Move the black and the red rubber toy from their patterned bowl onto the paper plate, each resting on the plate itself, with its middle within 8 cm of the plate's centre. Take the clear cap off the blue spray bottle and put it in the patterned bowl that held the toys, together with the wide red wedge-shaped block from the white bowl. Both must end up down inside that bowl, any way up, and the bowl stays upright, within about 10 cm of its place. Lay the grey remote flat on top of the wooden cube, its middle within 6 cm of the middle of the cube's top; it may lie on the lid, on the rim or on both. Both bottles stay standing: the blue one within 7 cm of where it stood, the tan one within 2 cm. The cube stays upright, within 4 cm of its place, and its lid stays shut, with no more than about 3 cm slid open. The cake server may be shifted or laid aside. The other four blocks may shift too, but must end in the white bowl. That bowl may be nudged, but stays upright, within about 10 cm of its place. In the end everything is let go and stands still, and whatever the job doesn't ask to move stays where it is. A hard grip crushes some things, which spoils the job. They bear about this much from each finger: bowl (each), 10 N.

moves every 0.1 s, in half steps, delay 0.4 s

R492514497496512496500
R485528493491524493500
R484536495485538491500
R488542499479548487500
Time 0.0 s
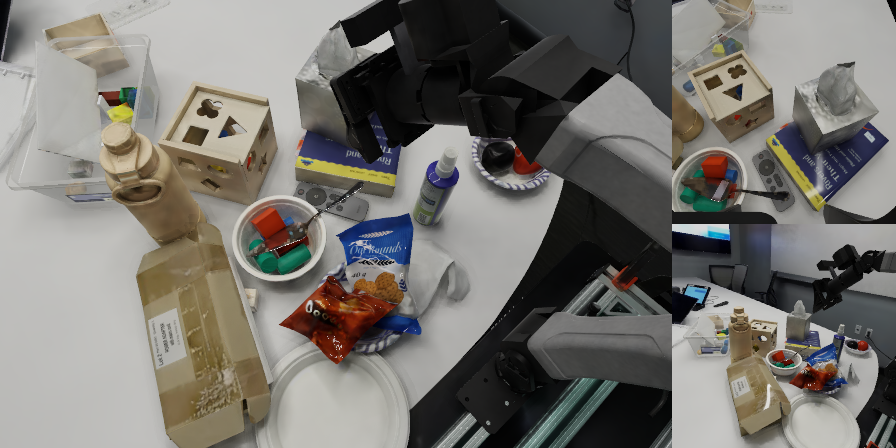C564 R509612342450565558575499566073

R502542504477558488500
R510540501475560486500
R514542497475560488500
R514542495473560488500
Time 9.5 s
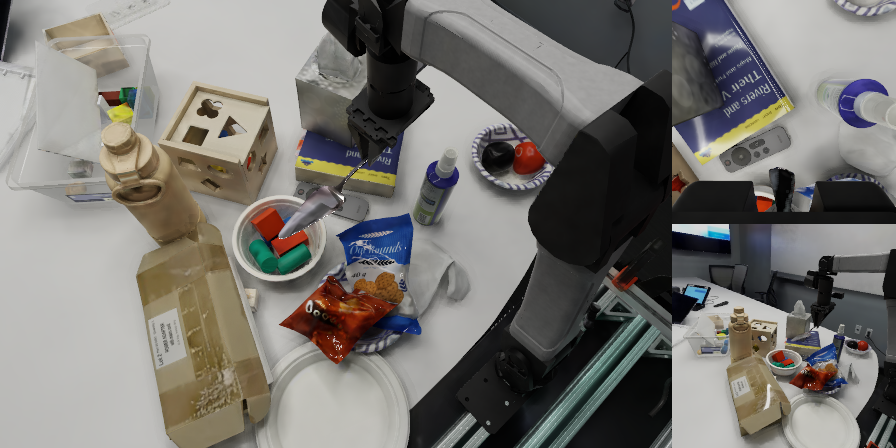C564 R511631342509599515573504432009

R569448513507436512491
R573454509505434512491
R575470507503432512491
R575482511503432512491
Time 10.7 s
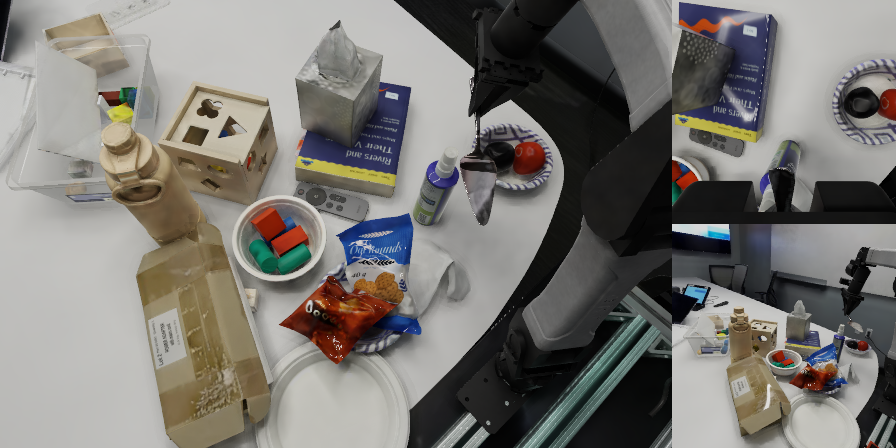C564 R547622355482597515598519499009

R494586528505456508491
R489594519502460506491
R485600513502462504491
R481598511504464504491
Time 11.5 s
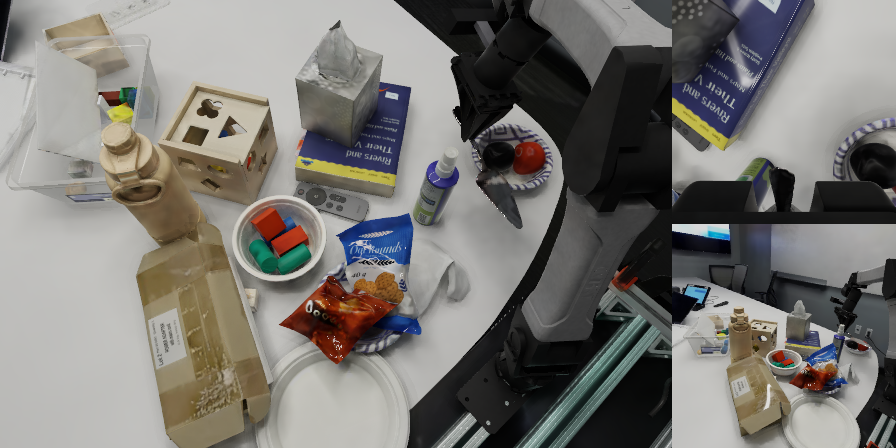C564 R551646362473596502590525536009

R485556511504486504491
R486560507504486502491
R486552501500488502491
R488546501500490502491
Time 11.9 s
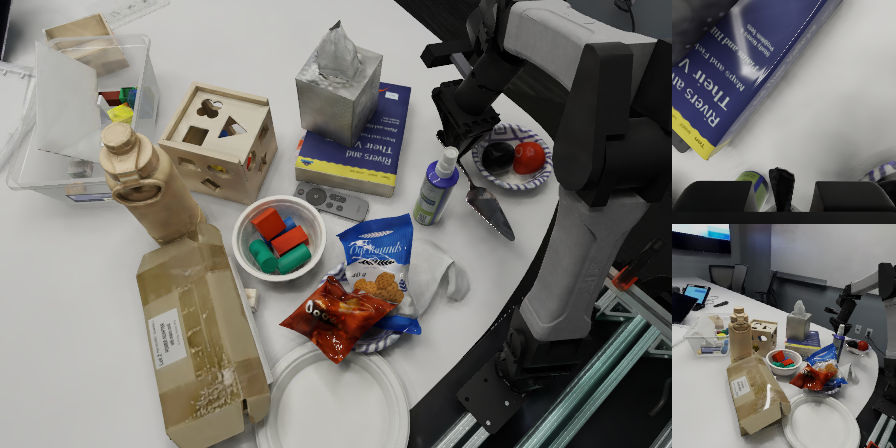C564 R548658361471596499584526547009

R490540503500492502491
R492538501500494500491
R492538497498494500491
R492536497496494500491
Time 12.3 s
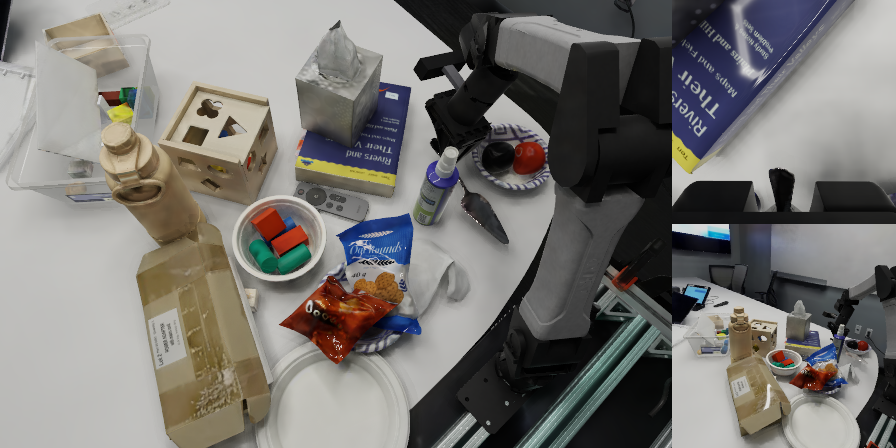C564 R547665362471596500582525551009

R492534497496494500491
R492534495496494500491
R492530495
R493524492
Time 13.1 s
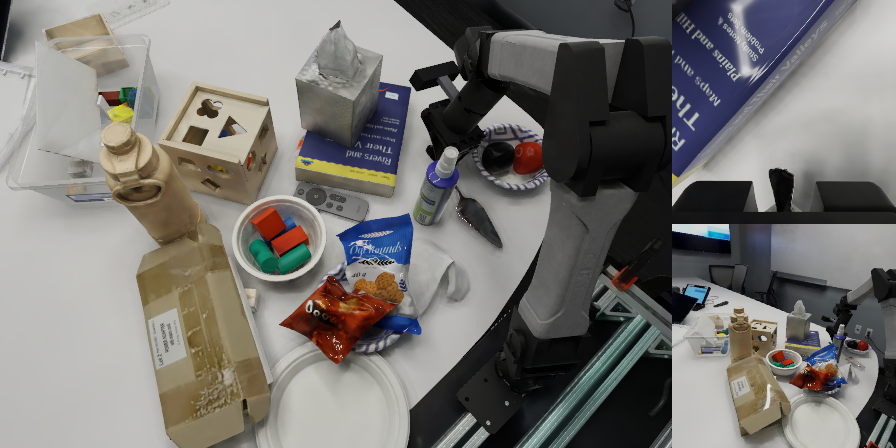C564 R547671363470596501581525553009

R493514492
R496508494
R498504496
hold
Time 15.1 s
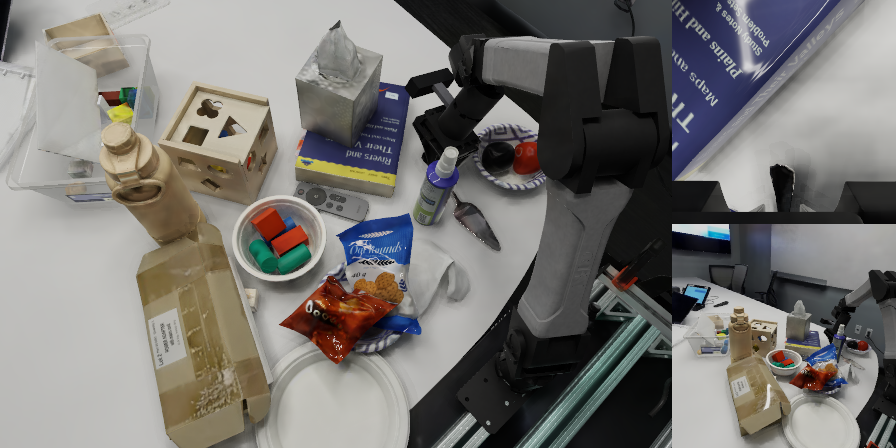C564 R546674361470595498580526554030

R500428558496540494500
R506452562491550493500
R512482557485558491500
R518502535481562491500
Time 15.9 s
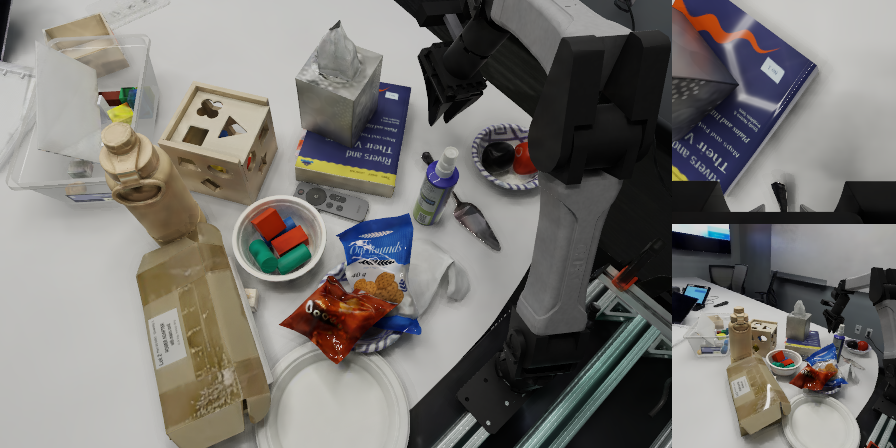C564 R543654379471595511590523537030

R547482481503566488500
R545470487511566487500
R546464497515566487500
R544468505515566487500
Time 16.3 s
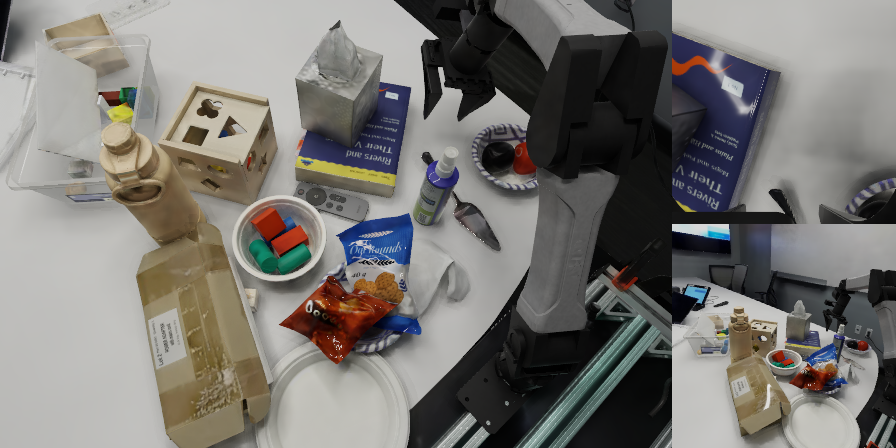C564 R546654380478597513597520509067

R544476505511566487500
R546482501509566485500
R548484497507566485500
R548482493507568485500
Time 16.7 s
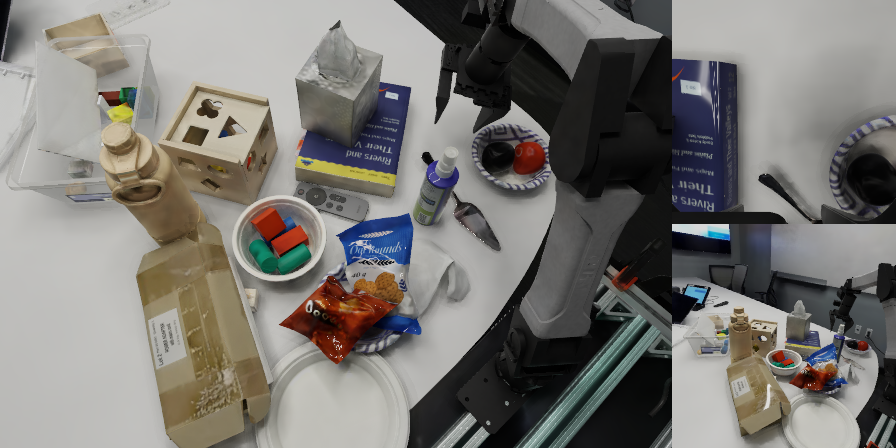C564 R550651375488598518597515482068

R549478491507568485500
R551478488505568486500
R551478484505566484500
R551480478501566484500
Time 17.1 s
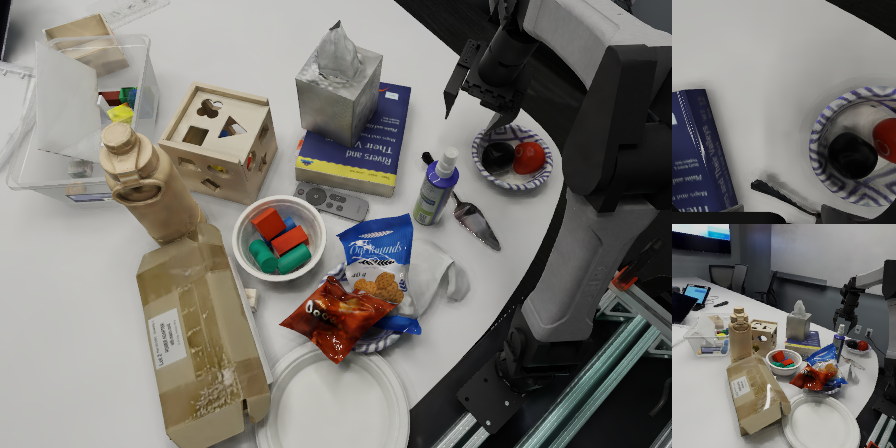C564 R555650374500597522589510456068

R550482470499566484500
R552484470497568484500
R554488468495568484500
R546500475495554488500
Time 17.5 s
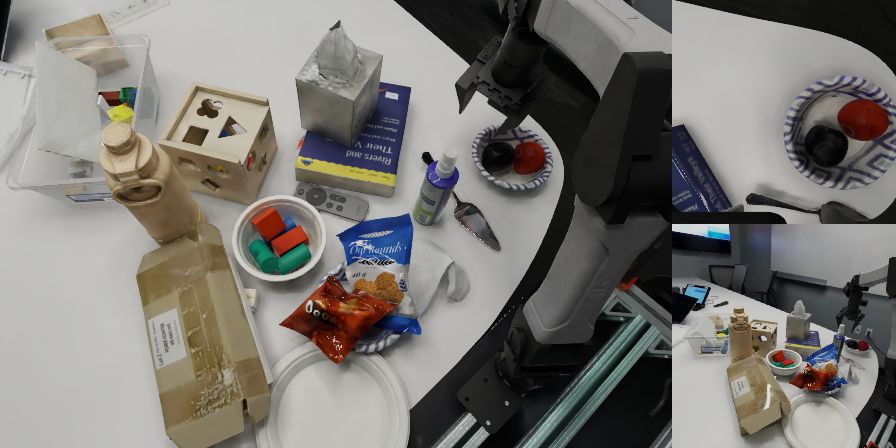C564 R559647373513596524574507433068

R539508481497540490500
R531512488499528492500
R525516490500520494500
R524512496500516494500
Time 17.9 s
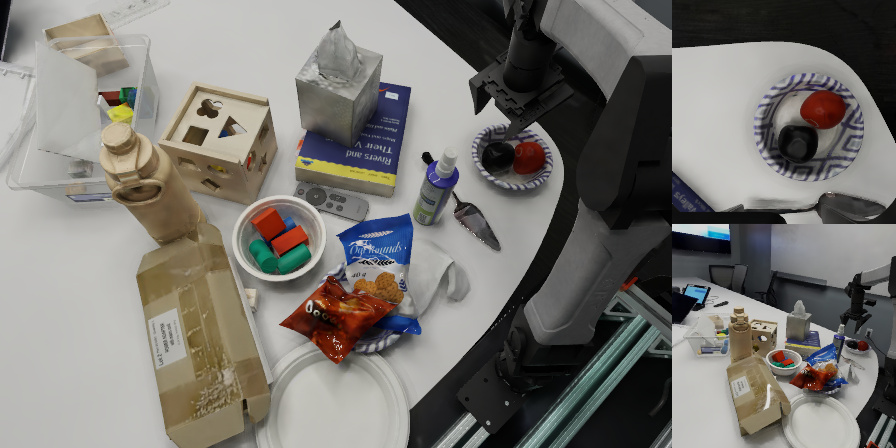C564 R564646369524596517552502415068

R524510500502516494500
R524512502504516494500
R524512502502514494500
R520508503502510496500
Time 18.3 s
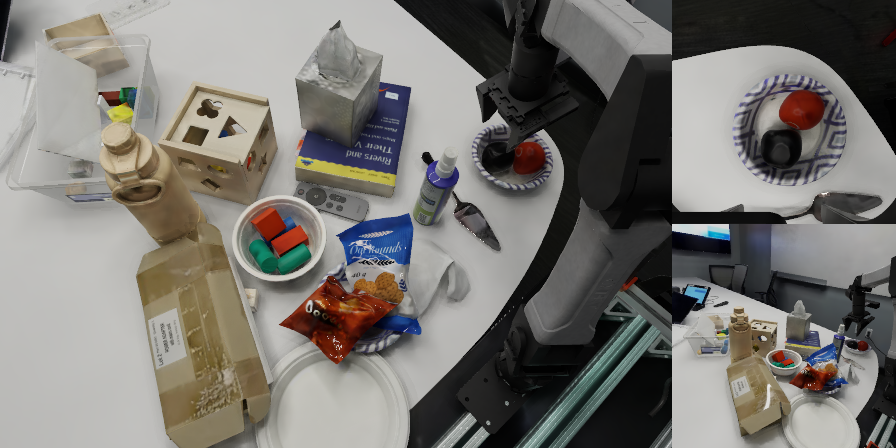C564 R567649367528595512543499410068

R518502505502508496500
R518502505502508496500
R516502503502508496500
R516502503502508496500
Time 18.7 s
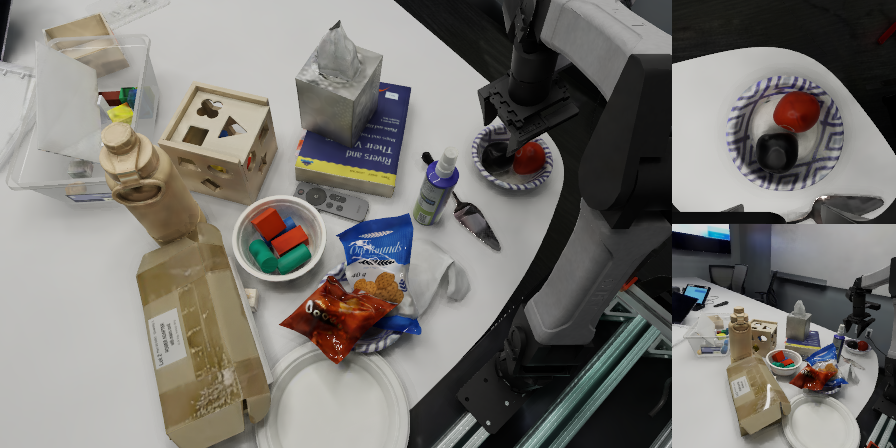C564 R568650367529595511539498408068

R514502501500506496500
R510502499
R504502500
hold
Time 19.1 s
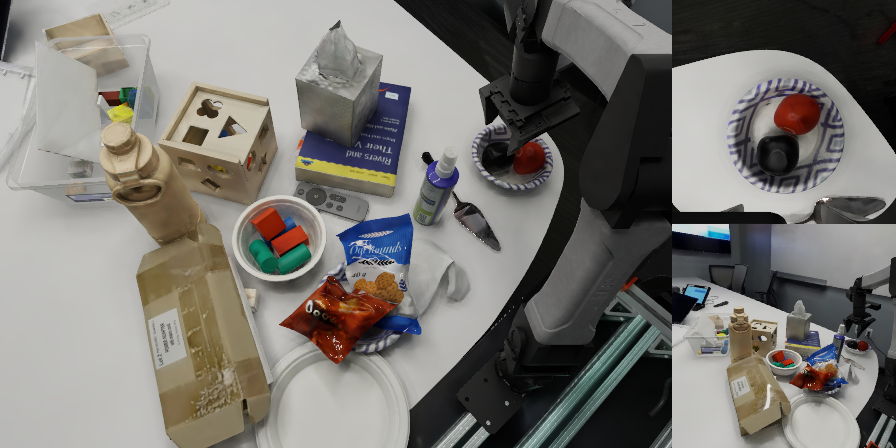C564 R568650367530595511538499408068

hold
hold
hold
R507522510498514500500
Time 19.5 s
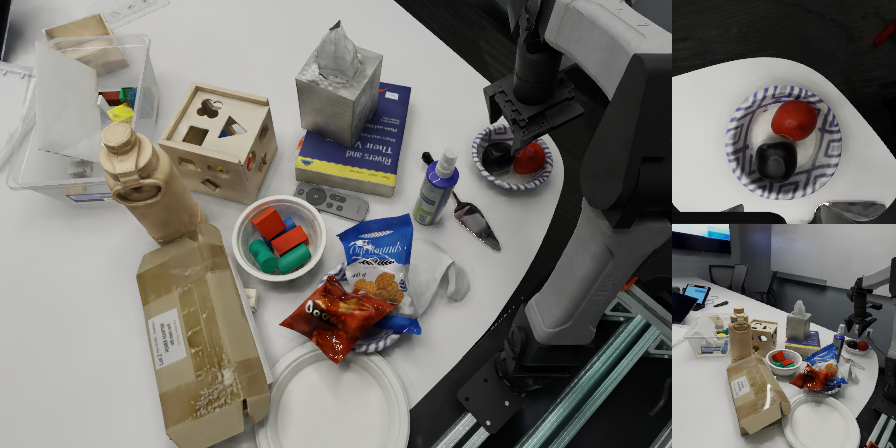C564 R570650367532594511536499407068

R511540521500528500500
R516556525500532500500
R518560527502530500500
R516554525506520500500
R511548521508510499500
R509544515508504499500
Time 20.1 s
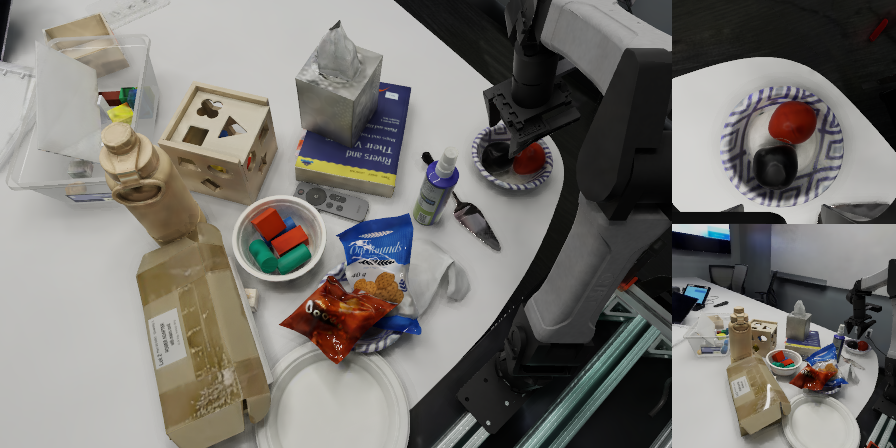C564 R571654368532594507529497404068

R505534510
R505530510
R505526510
R505526508
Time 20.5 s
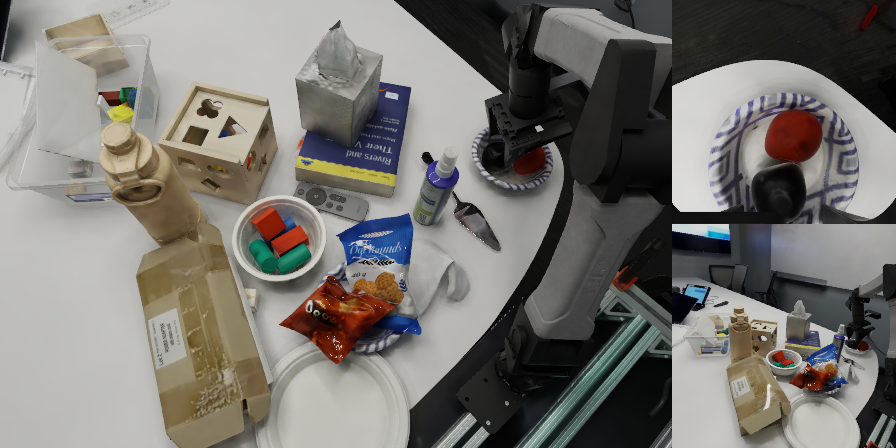C564 R573663370533594503520496402068

R504528504
R504528502
R504526502
R506524502
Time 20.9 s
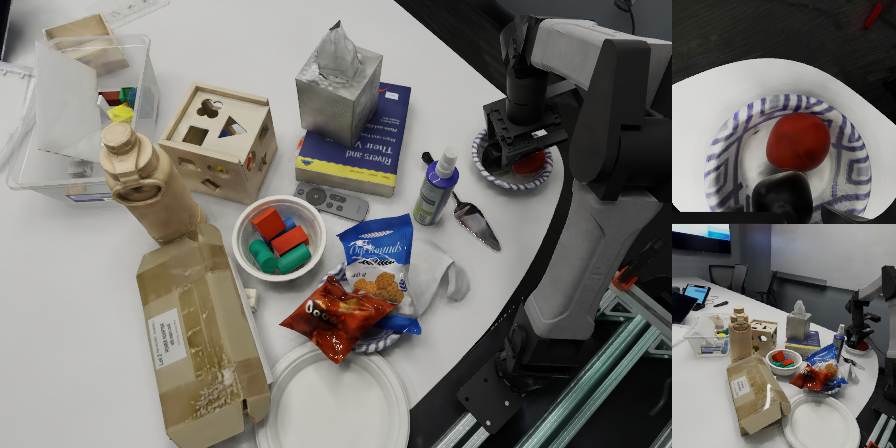C564 R574667371533594505519498402068

R504518502
R502514500
R502510500
R500508498
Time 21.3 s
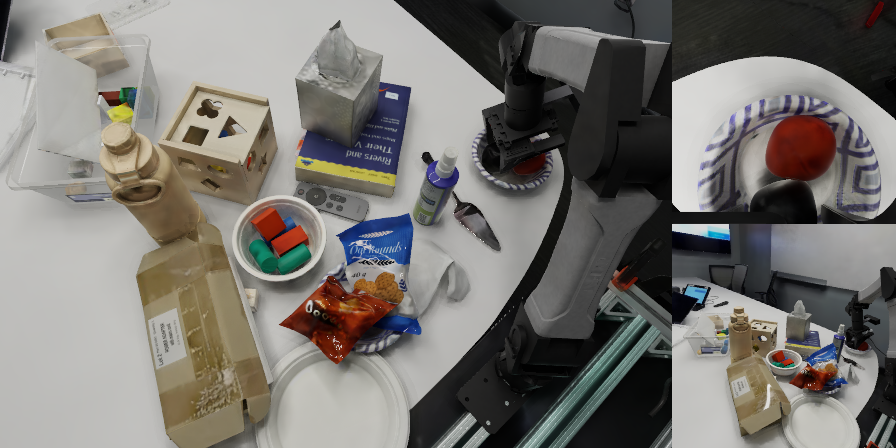C564 R574670371533594505519498402068

R500508498
R500508498
R500508498
R500506498
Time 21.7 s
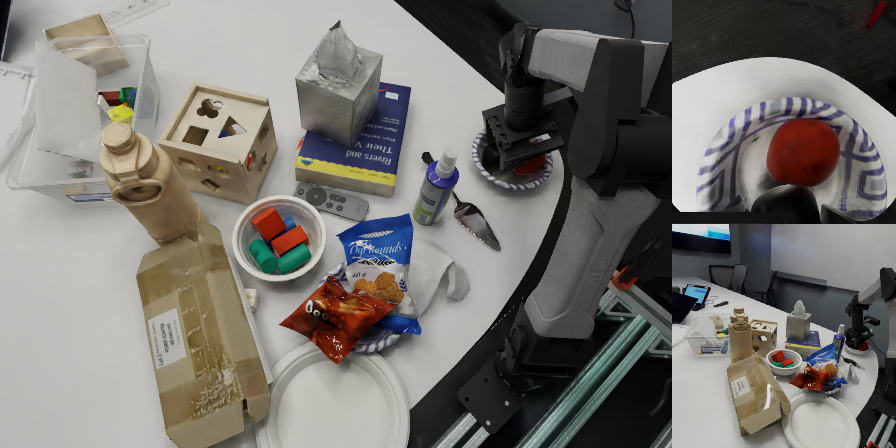C564 R575671372533594505518499402068

R500504498
hold
hold
hold
R498500500500500502472
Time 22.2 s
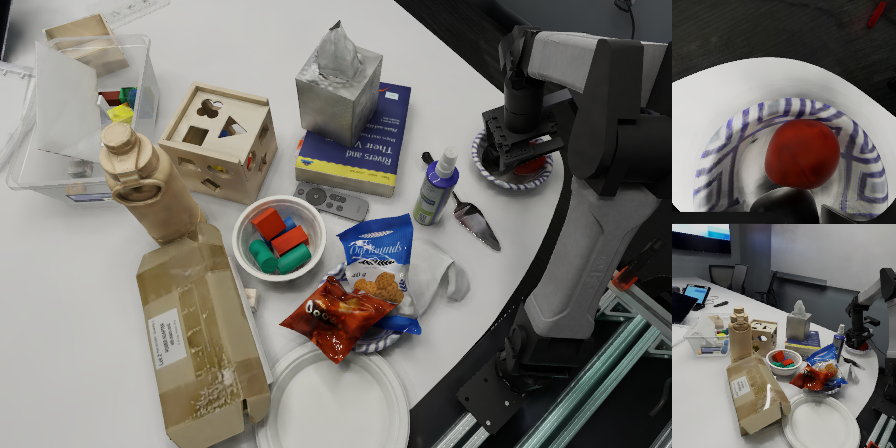C564 R575672372534594505518499402068

R498500500500500502472
R498500500500500502485
R498500500500500502490
R498500500500500502490
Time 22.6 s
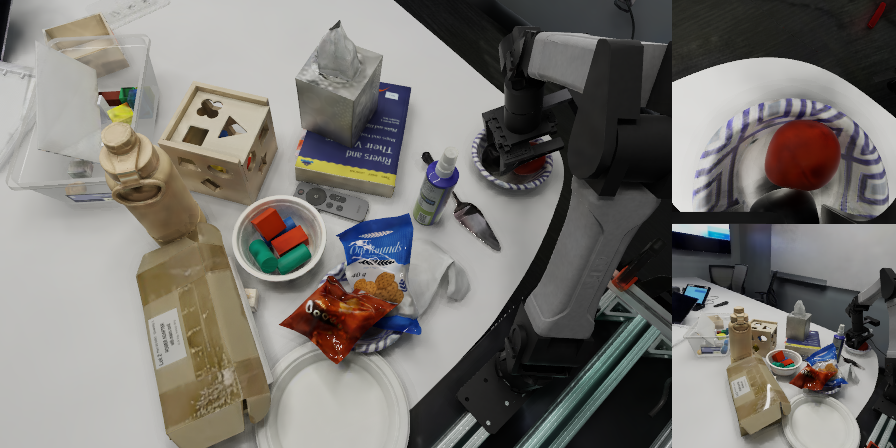C564 R575672372534594505519499402062

R498500500500500502490
R498482500
R498464500
R496434500
R494408500500496500490
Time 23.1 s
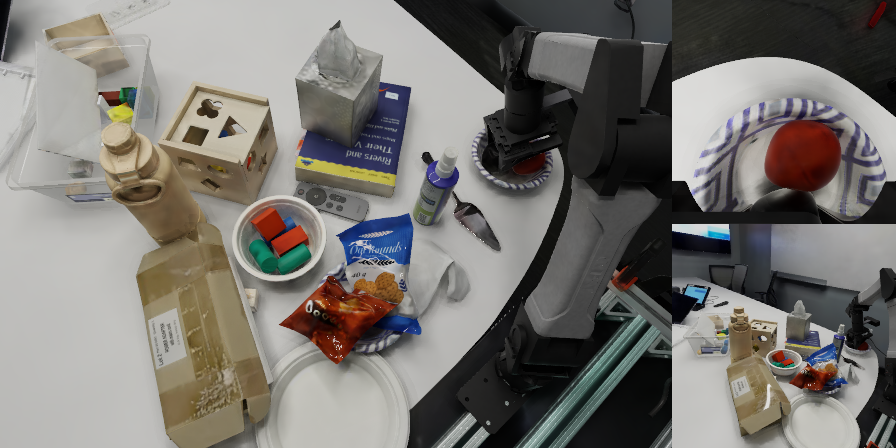C564 R575672372533594506519499402051

R488388497504488500490
R481380485506482500490
R472382468504472502490
R463388462504466502490
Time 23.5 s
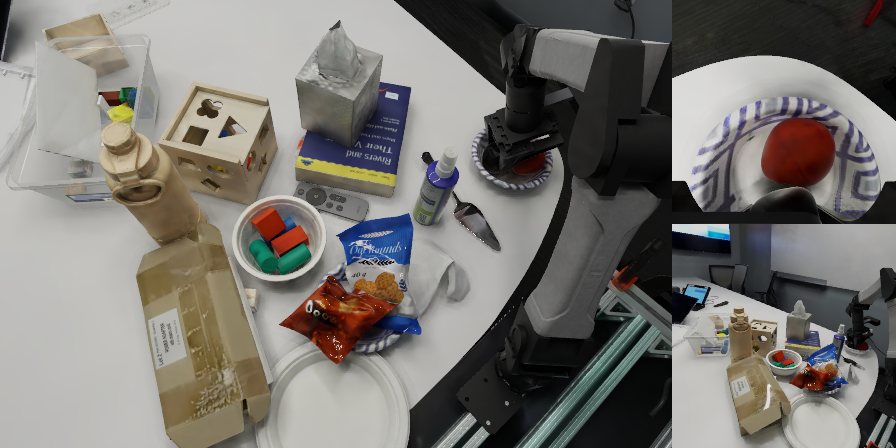C564 R575670371533595503519497402051

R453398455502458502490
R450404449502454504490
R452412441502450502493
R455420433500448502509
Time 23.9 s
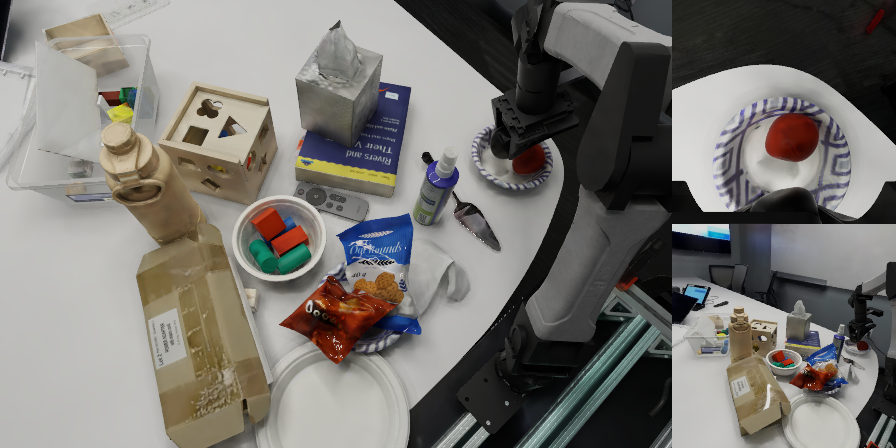C564 R573657369532595507526498404051

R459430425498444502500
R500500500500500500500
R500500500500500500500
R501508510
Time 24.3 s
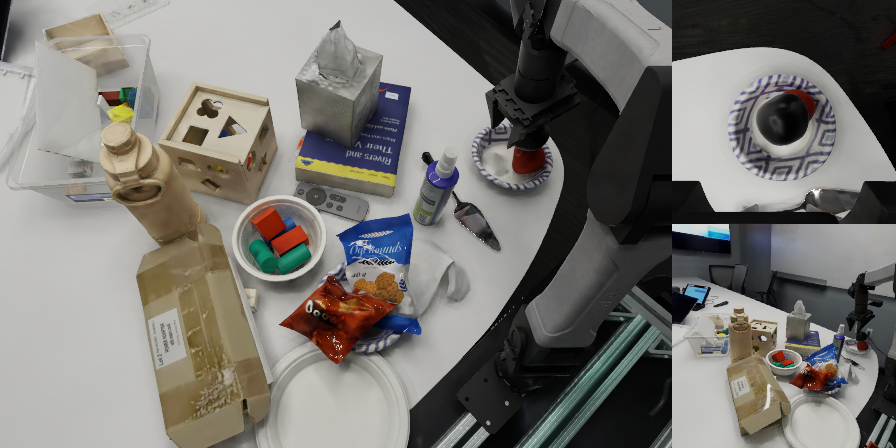C564 R566644363527595515547501412042

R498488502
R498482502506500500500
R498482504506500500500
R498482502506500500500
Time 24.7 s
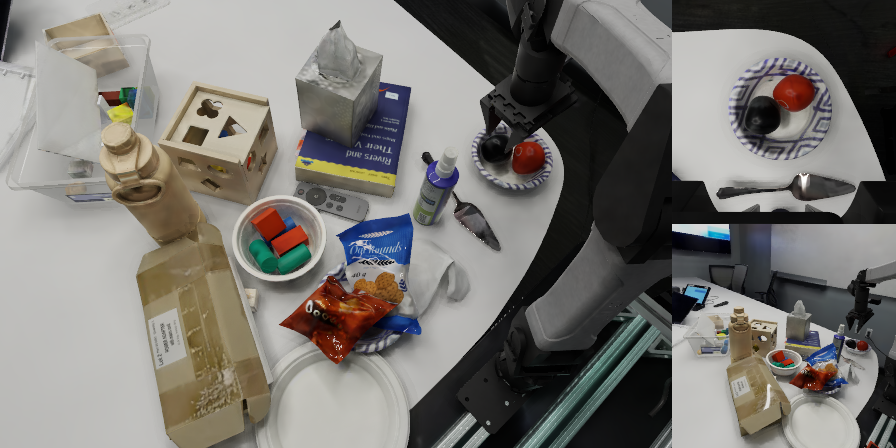C564 R564642359524596515556499417040

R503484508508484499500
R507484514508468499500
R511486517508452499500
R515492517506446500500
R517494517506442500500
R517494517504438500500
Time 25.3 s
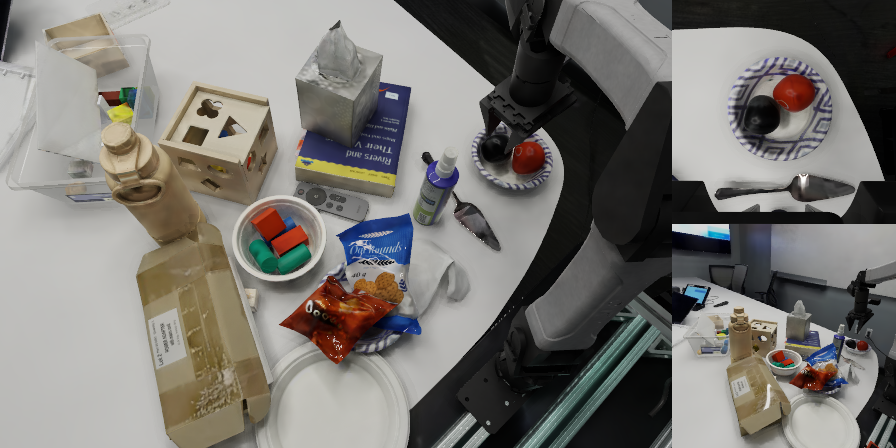C564 R564643359524596516559499419040

R515494519506438500500
R515494519506436500500
R513496519506436498500
R513498519504436498500
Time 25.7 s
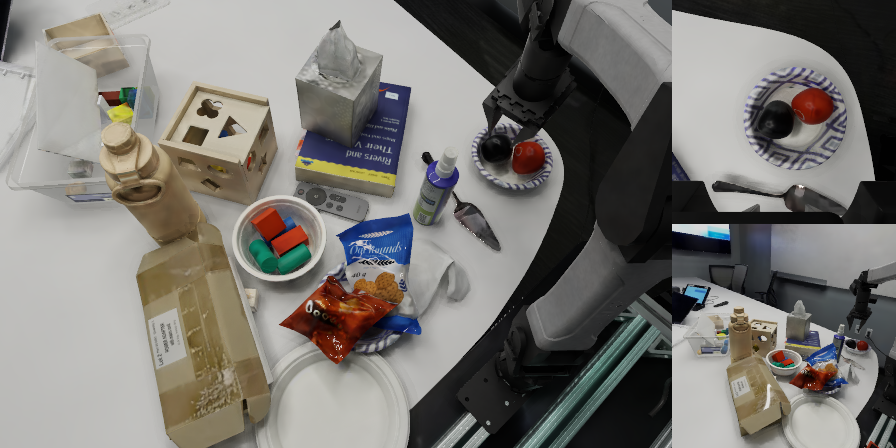C564 R566642362518596523576501436040

R513500519504436500500
R515502519504436500500
R516502523504436500528
R514504525504436500528
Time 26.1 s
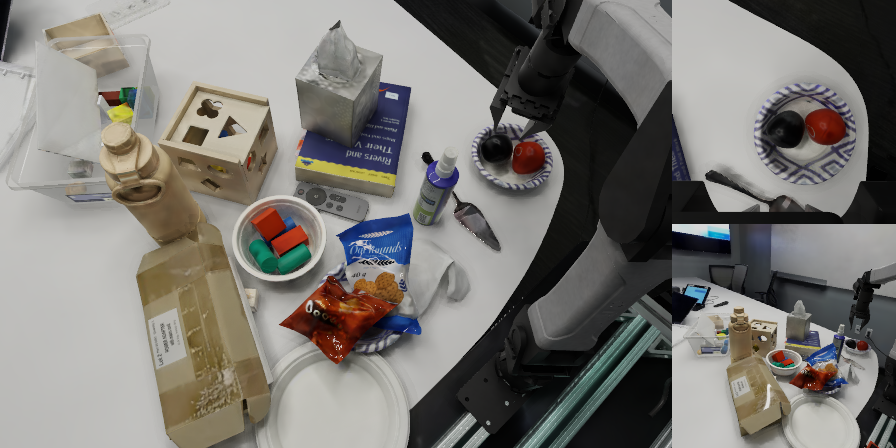C564 R568642364511595529592501460040

R514504527504436500516
R514504527504436500500
R514502527504436500500
R514502525504436500500
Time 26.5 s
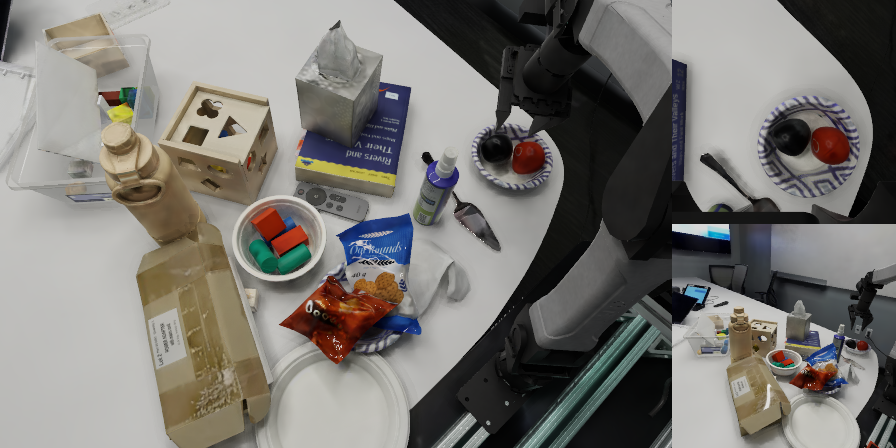C564 R571642365501595531599502489061

R513504519502436502500
R513504513500436502500
R513506511500436502500
R513506511498436500500
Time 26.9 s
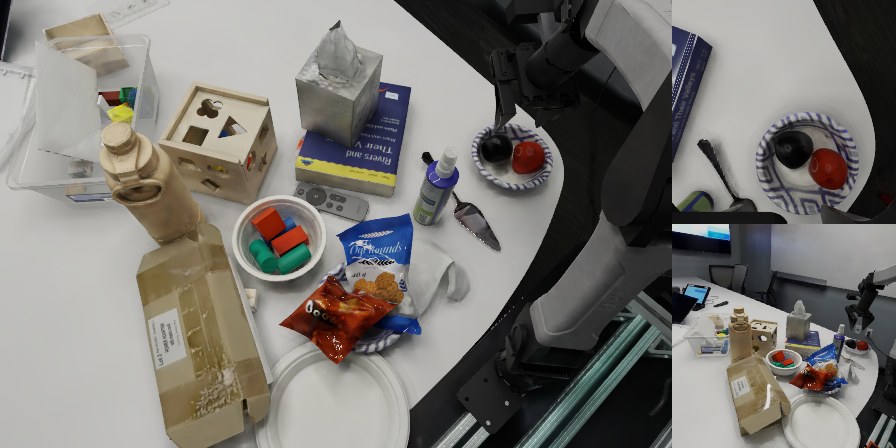C564 R573643369491594532598503519068

R511510511498436500500
R511512511498436502500
R506520506498450502500
R502526502498466502500
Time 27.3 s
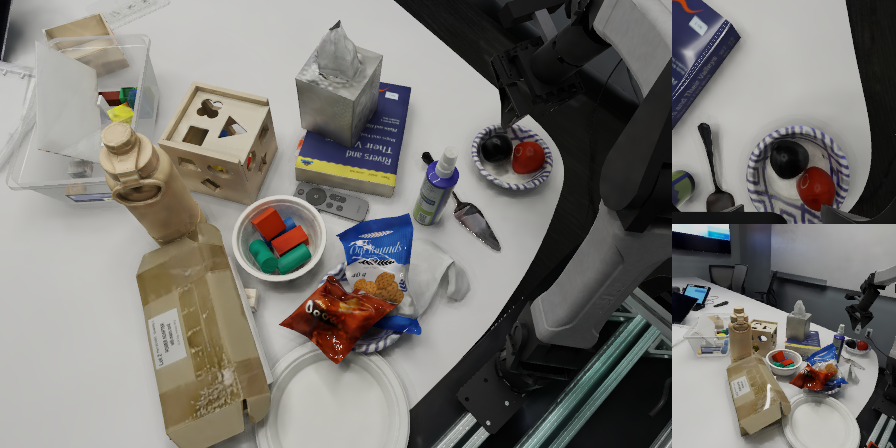C564 R575644372482594529588503547068

R498526500498478502500
R498526500496484502500
R498532498496488502500
R498534498496490500500
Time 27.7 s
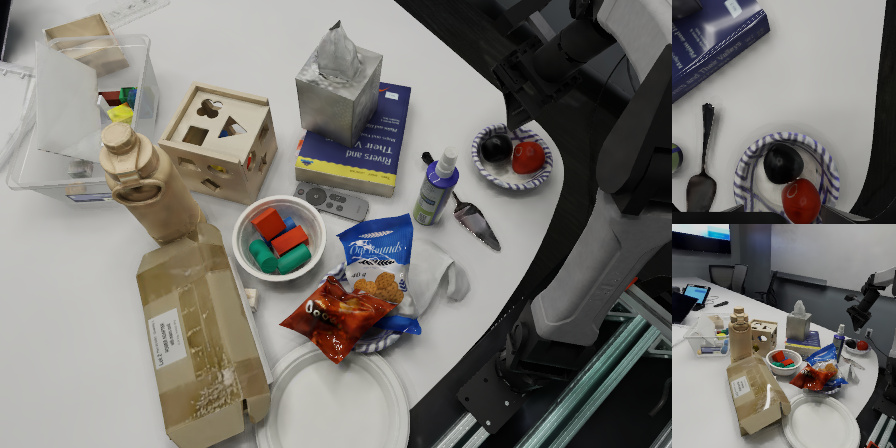C564 R577645374474594524573503569068

R500534500496492500500
R500528504498494500500
R498524504
R498518502
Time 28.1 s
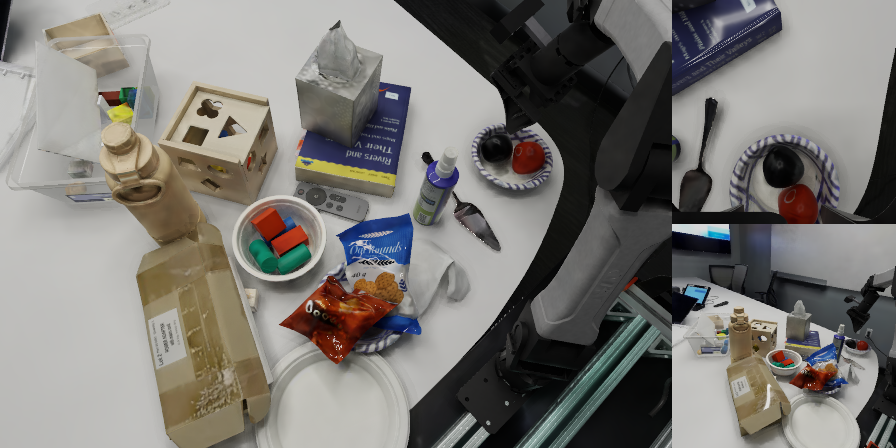C564 R577647375472593522567503574068

R498516500
R498512500
R498514500
R498512500
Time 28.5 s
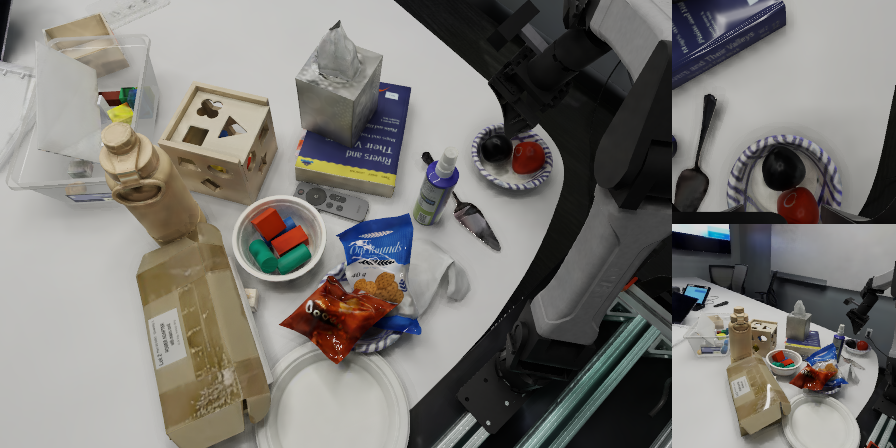C564 R577650375472594521565503576068

R500510498
R500504498
hold
hold
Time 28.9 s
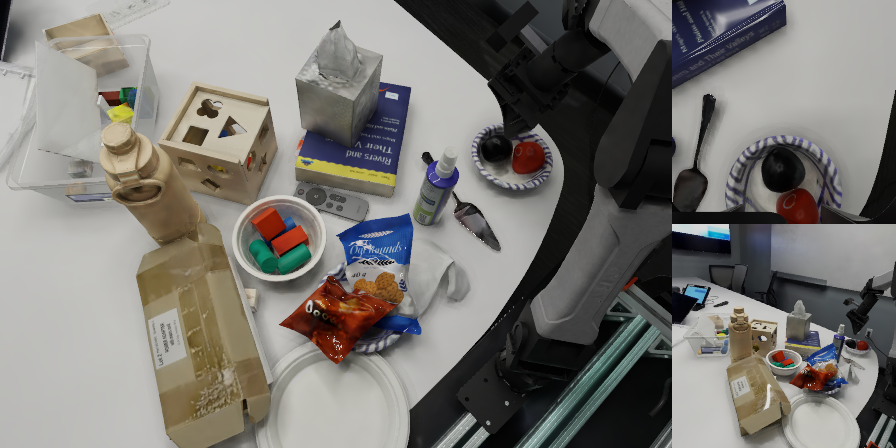C564 R577651375471594521565503576068

hold
R498526502500500498500
R496554504500500494500
R498550504
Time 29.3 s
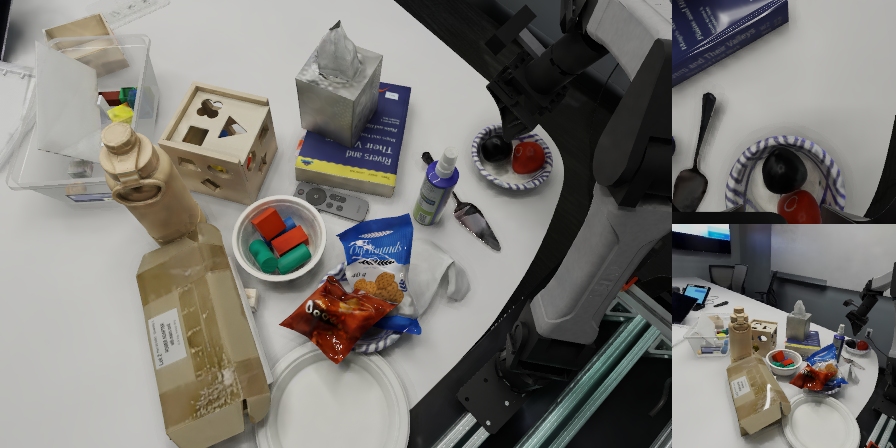C564 R577652375471594520565504576068

R499552508
R497544516504500494500
R497544518506500496500
R499534514
R501530512
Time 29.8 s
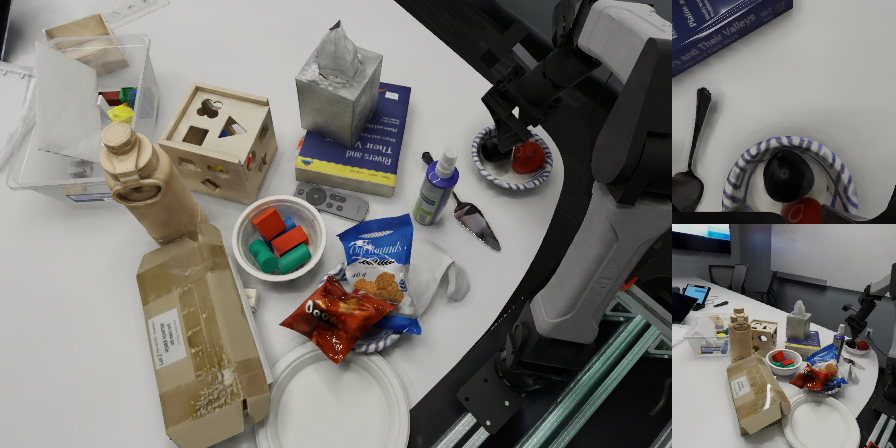C564 R576659373471594518564505576068

R499524512504502496500
R499524510
R499524508
R498522506
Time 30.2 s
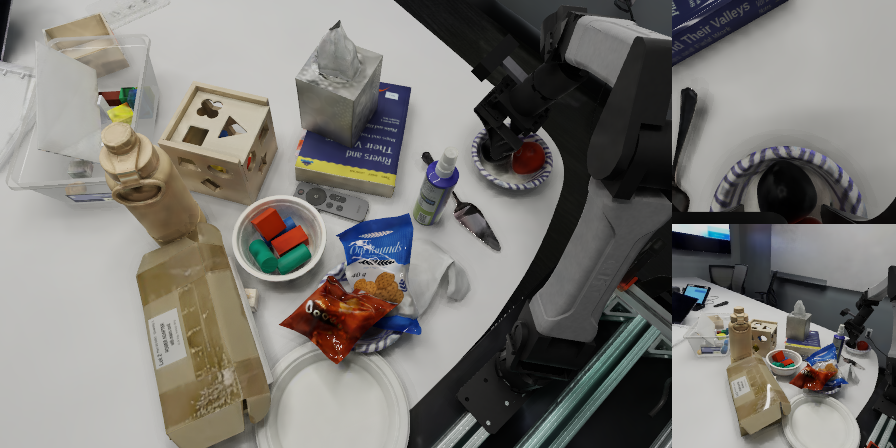C564 R576665375471594518564504577068

R498520506
R498520506
R498518504
R498514502
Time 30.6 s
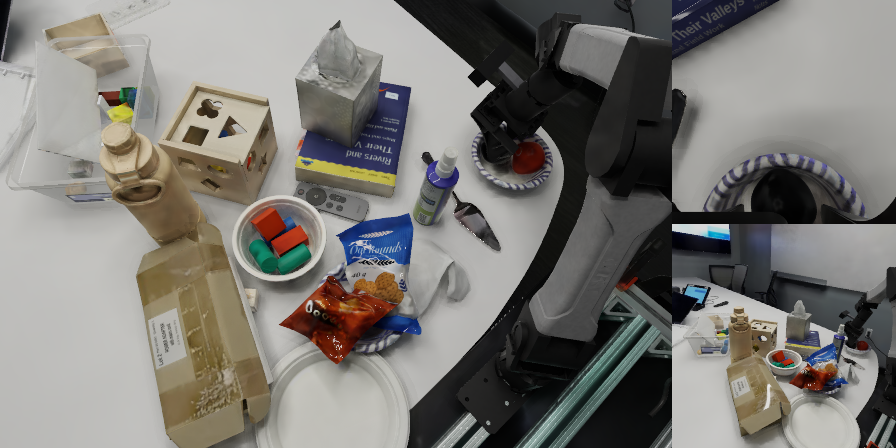C564 R575669376471594520563503577068

R500508500498504496500
R500504500498504496500
R502502500498504496500
hold
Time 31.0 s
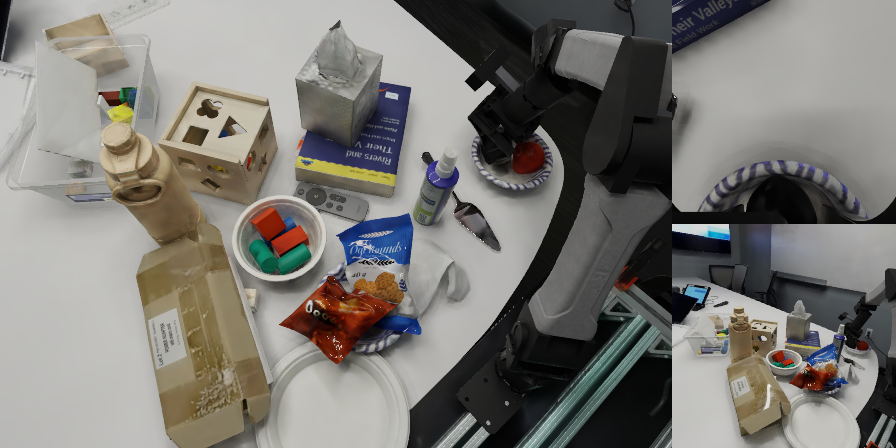C564 R575671376471594520563503577068

hold
hold
hold
hold
hold
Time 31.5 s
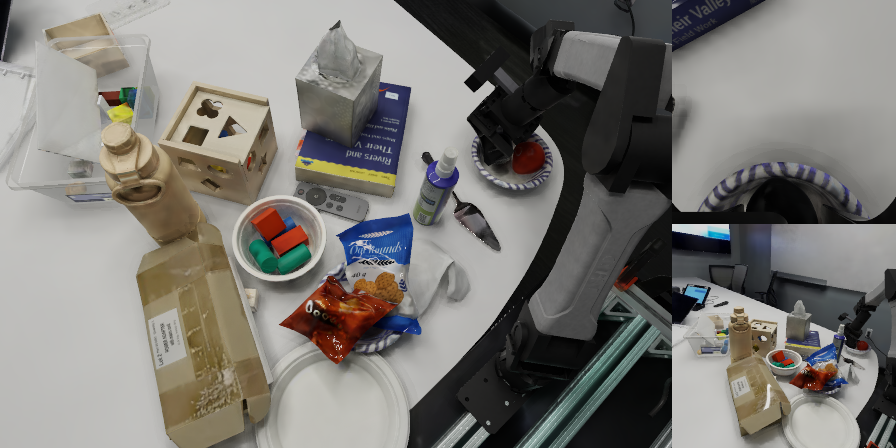C564 R575672376472594520564503577068

hold
hold
R498498504502500500472
R498498502502500500472
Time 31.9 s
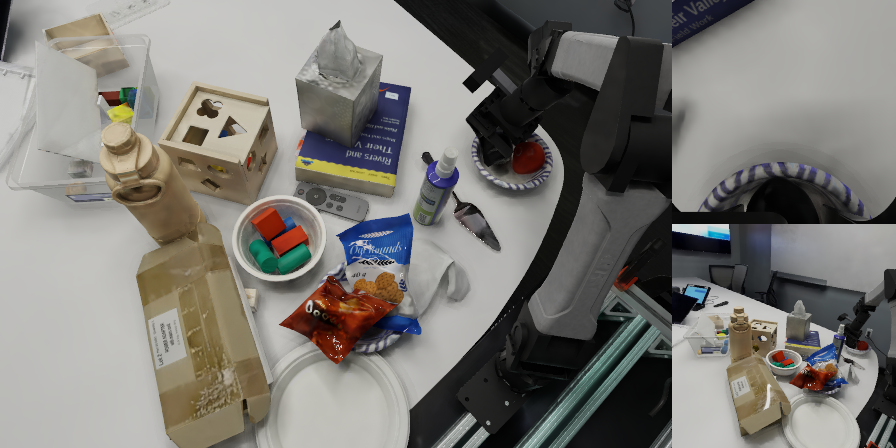C564 R575672376473594519565503576068

R500498504502500500484
R500498502502500500487
R500498502500500500487
R500498502500500500487
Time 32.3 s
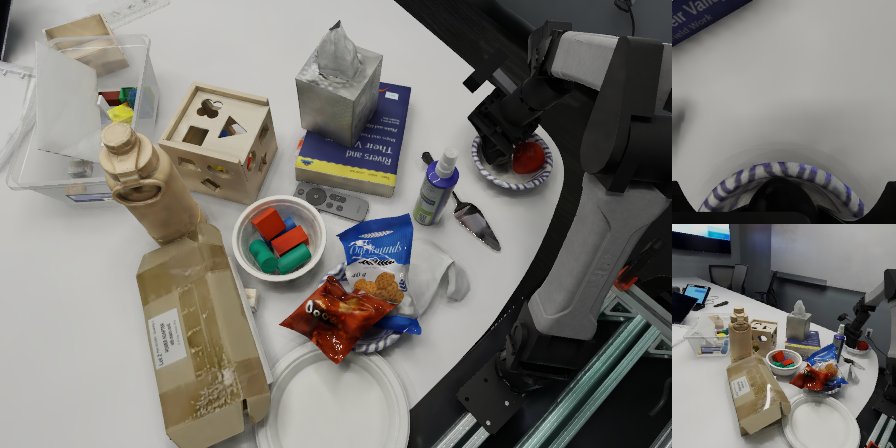C564 R575672376473594519565503576055

R500480502
R500462502
R496436498
R493416492500498500490
R484404477498496502490
R478394467500494502490
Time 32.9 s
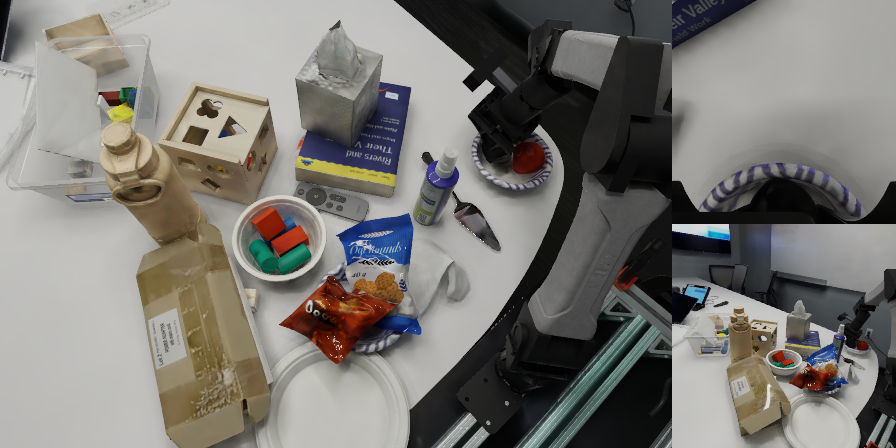C564 R575671377474594520565502576054

R467394454500490502490
R458402445500488502490
R454412437498486504490
R453422431498486504490
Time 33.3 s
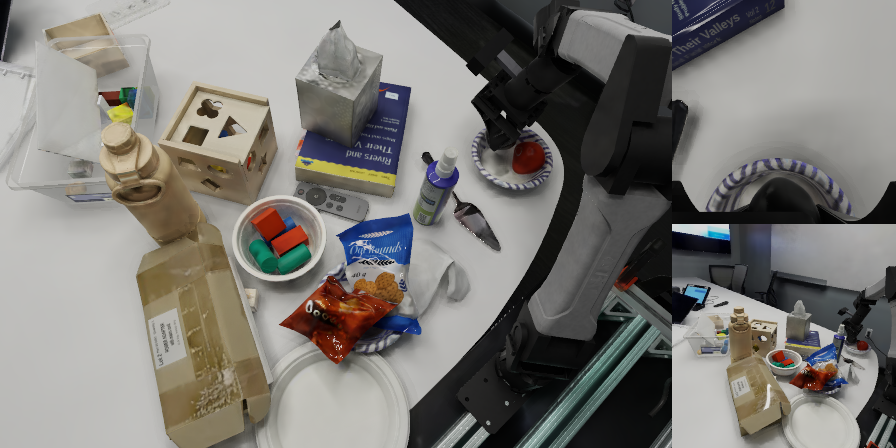C564 R574663378473594520564502577054

R453430425496484504490
R452438417496484504490
R454446409494482506490
R455452405494482506490
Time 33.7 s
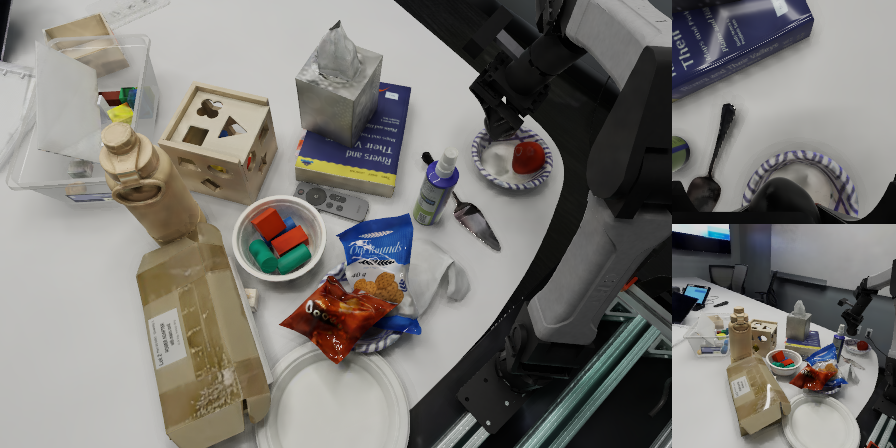C564 R568649372472594520560501580054

R463456402494482504490
R465460400496480504490
R471468396496480504490
R477474393496480504490
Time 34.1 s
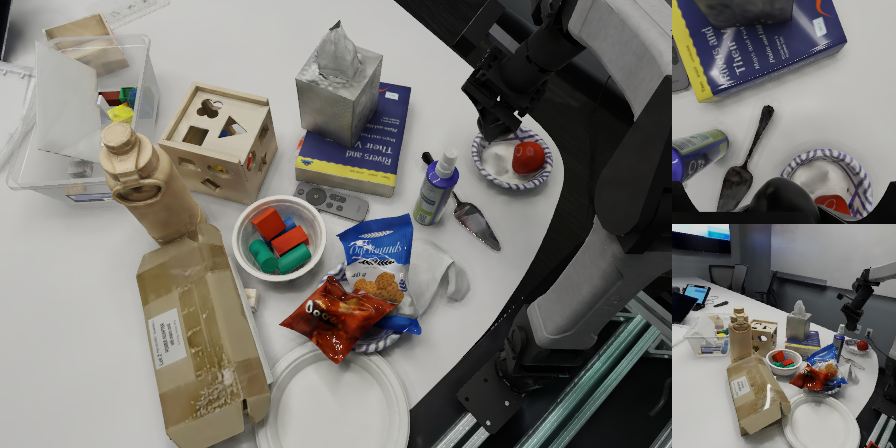C564 R561639363471594519554500584054

R480484391496480504490
R480490391496478504490
R476498391494478502490
R475500395496478502490
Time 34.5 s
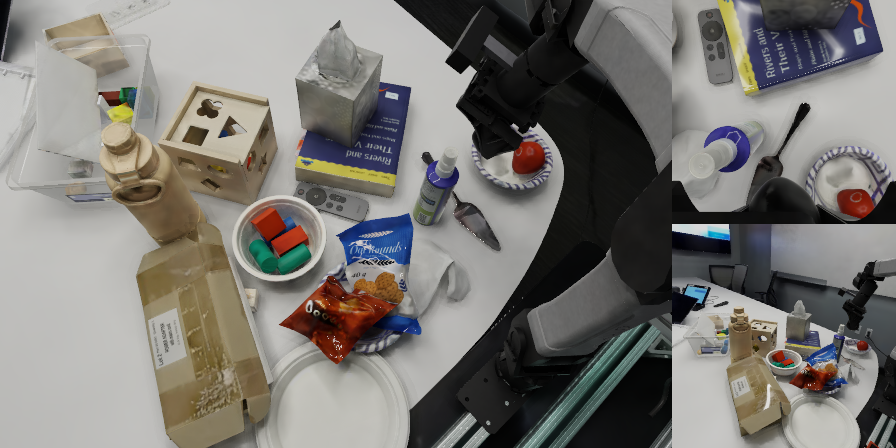C564 R556633350469594516547500588054

R469506398496480502490
R469512400496482502490
R465516402496484502490
R465520406494486500490
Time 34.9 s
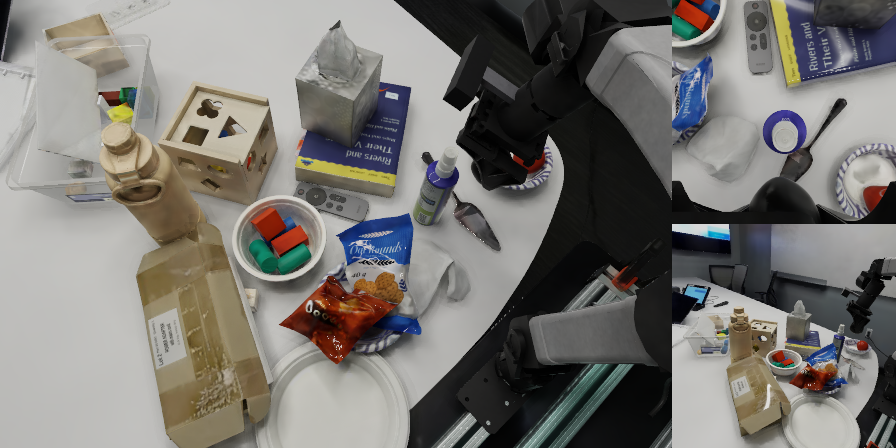C564 R553631335467594513538500592054

R466522408494488500490
R466522414496492498490
R468524416498494498490
R466526420498496498490
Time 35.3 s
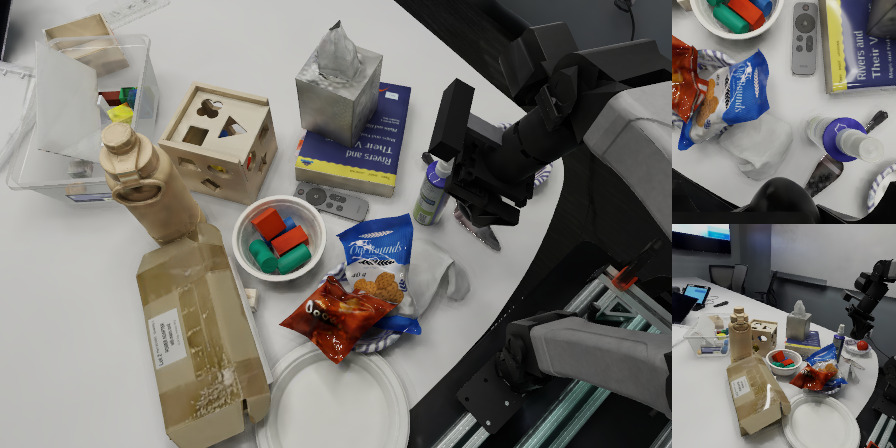C564 R547633321465593509526500596054

R467526424500498498490
R467528428500498498490
R467528430500500500490
R467528432500502500490
